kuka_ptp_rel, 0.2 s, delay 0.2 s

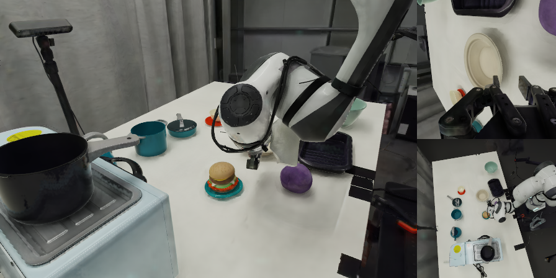R joints 5 18 0 -134 -77 130 55, 516 -105 74, 19 -74 -65, -17 62 -76, 36. Camera 275 499 441, 49 -74 -46, -84 -54 -4

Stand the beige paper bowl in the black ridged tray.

PTP_REL {A1 0.12, A2 0.06, A3 -0.20, A4 0.06, A5 0.02, A6 0.12, A7 -0.08}
GRIP(36.3)
